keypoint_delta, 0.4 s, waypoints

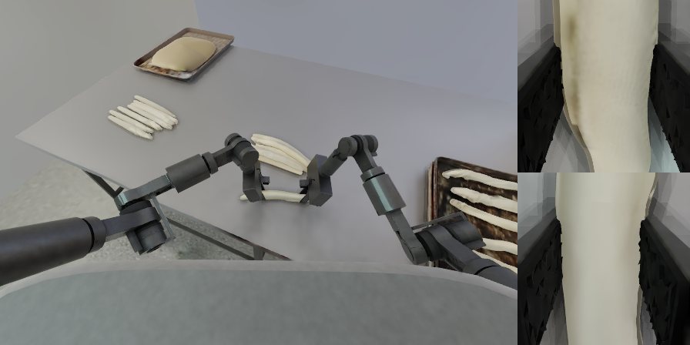R 170 788 454, -26 97 3, 7 -1 100, 28. L 2 789 471, 26 97 1, 3 1 -100, 33. Base. Camera 808, -1 81 59, 100 1 0

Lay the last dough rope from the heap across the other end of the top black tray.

R500488498501500502500501493 L501488498499500504499500495 B500500500
